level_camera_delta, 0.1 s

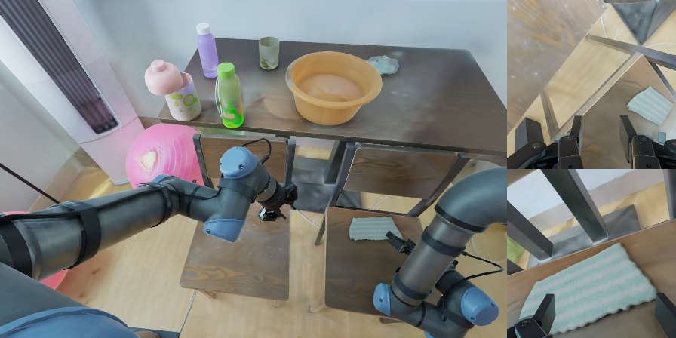R 486 874 313, -11 58 81, 89 43 -18, 87. L 77 686 333, 42 90 6, 73 -38 57, 36. Camera 923, -3 81 58, 100 4 0

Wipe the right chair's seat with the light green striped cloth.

R500500501499500500501 L500500500500500500499
